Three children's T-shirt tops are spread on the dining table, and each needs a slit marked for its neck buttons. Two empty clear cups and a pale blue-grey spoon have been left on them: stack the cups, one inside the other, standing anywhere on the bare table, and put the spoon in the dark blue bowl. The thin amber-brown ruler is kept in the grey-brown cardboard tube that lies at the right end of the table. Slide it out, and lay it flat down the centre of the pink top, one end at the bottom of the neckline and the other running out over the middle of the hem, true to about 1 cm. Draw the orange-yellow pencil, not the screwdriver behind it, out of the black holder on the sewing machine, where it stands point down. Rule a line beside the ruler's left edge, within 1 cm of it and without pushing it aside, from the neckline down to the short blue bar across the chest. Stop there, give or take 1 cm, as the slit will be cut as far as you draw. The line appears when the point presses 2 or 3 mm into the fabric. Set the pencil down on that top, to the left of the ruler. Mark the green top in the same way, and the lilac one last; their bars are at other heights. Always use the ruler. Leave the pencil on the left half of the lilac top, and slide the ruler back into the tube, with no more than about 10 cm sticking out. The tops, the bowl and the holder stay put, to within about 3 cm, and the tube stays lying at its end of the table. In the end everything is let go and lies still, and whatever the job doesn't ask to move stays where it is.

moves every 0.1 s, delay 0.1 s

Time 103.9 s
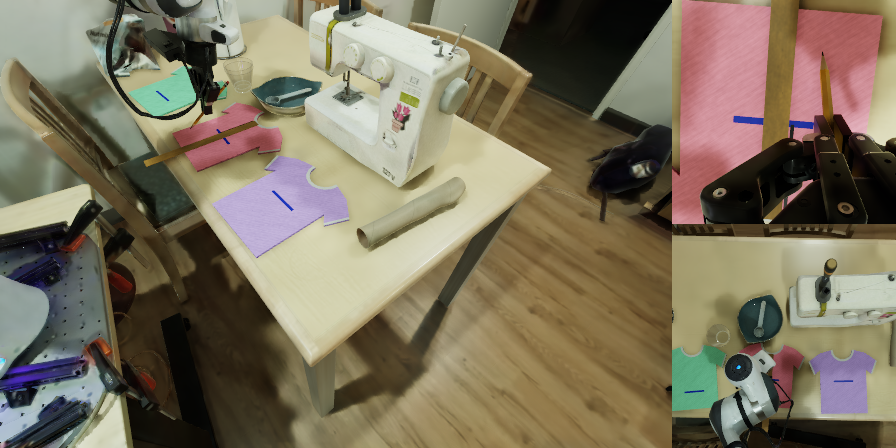C552 R413624441486598486435502576007e391492356

R488516519488506520493
R491517519491505517493
R494514519494505513493
R497512518497504509493
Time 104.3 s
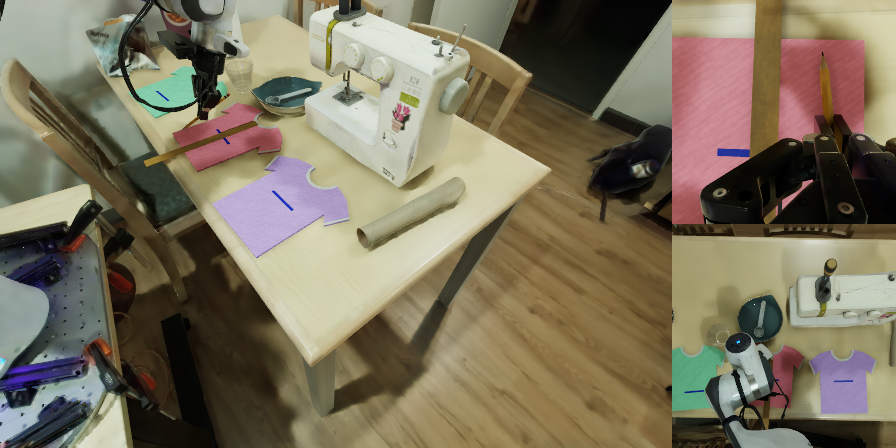C552 R409629441468590472440503580007e396505363

R499509517500503506493
R499506516501502505493
R499505514501502505493
R499505513501502505493
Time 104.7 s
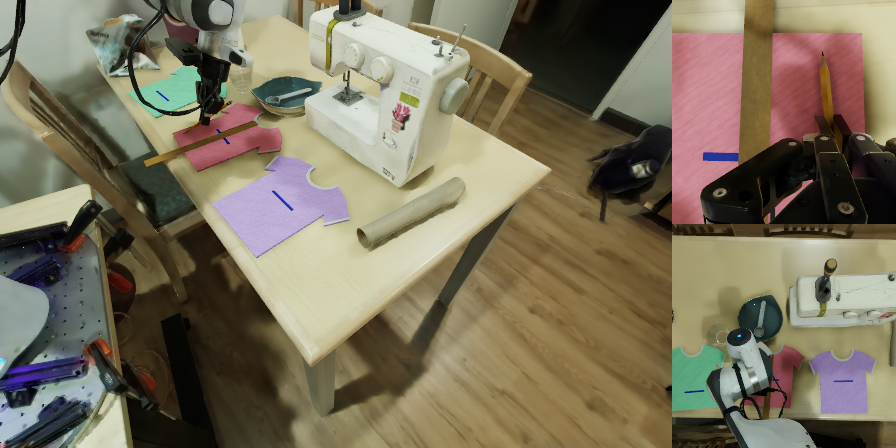C552 R408633442464588470440504580007e398511365

R500505512501502504493
R500503512501502504493
R500500512502502504493
R500499512502502504493
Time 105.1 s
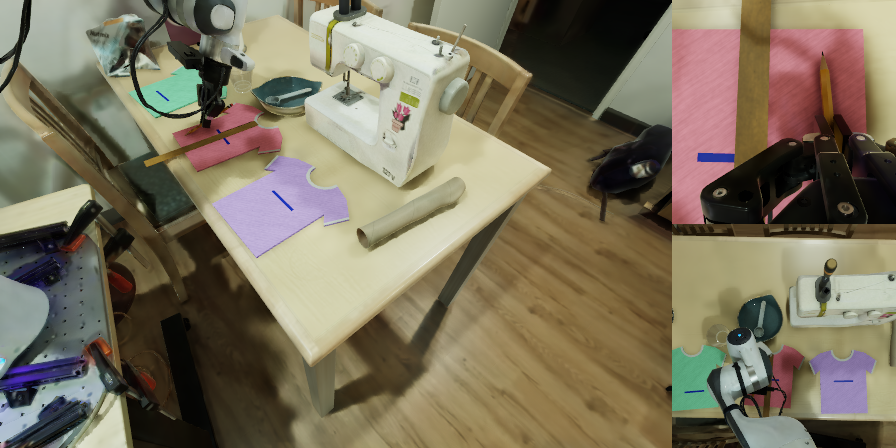C552 R408635442464588469440504580007e398513366

R500499512502502504493
R500499512502502504493
R500499512502502504493
R501499510502502503493
R501499508
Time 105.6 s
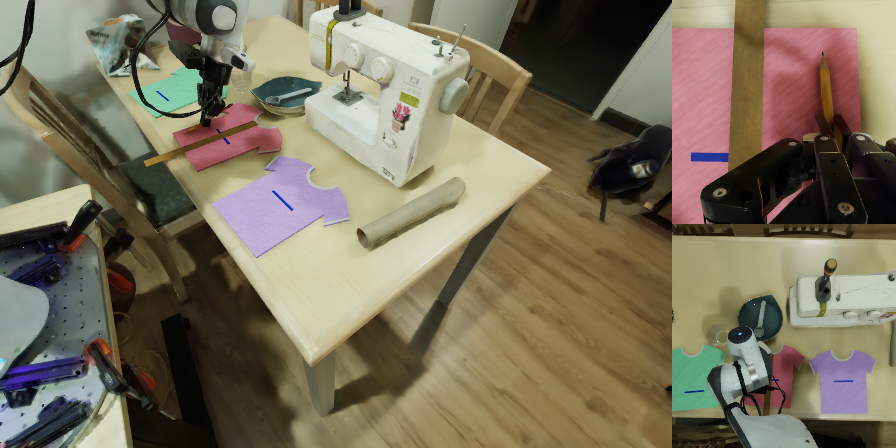C552 R408635443462588470441502581007e398514366

R501498505
R500498502
hold
R499498499
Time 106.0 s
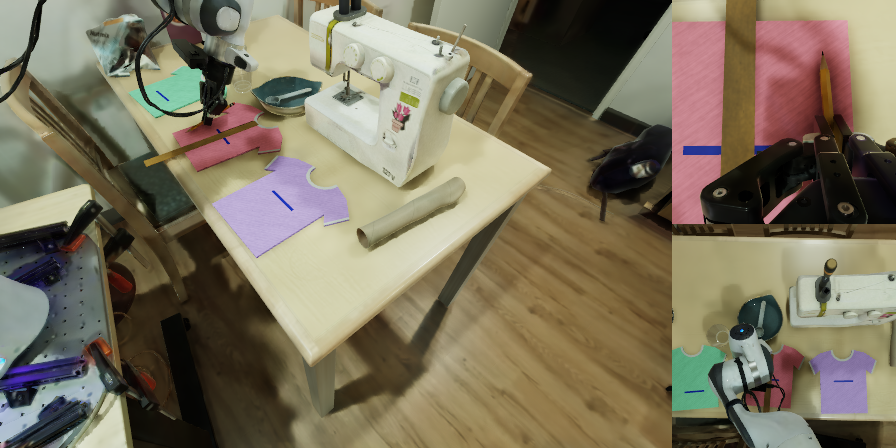C552 R408635446460587472442500582007e400516366

R499499499
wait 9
R501499498
R501499498
R501499498
R501499498500499500517
R501499498500499500517
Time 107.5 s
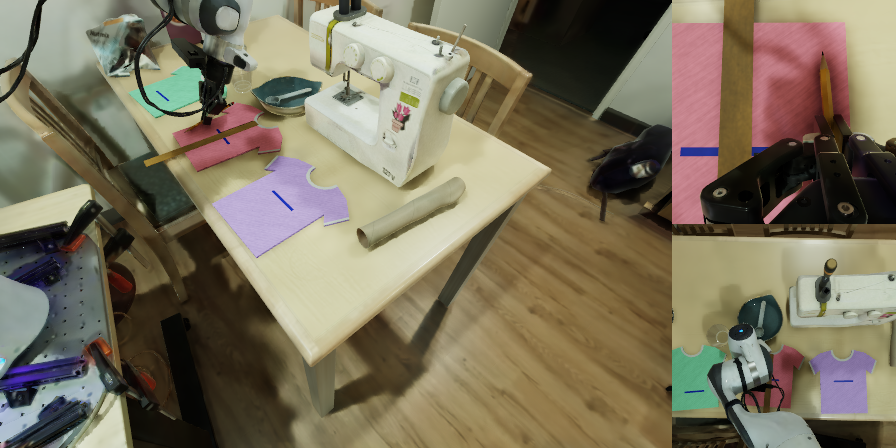C552 R408635446460587472442500582007e400516367

R501499498500499500517
R501499498500500500508
R501499498
hold
